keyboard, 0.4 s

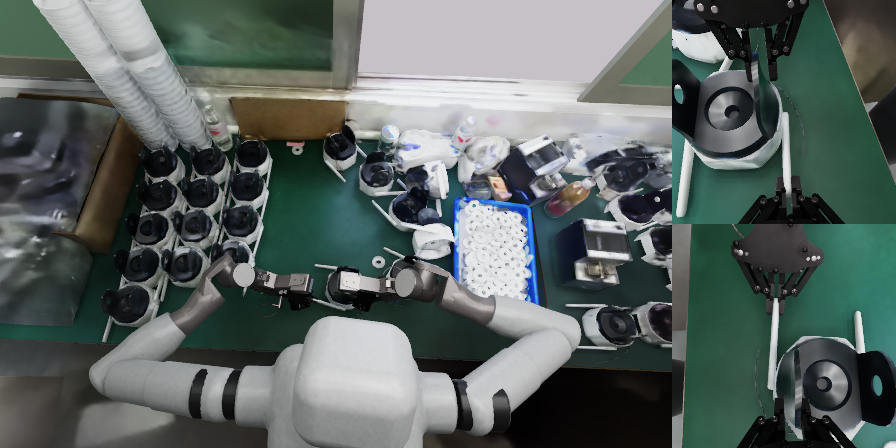R 69 1039 220, -53 85 6, 11 0 99, 13. L -44 1069 216, 72 68 -14, -17 -1 -98, 4. Camera 1145, 2 92 40, 100 -2 0

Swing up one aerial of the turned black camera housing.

R> d1 f1 x13 L> d44 r40 s7 k2 l10 x4
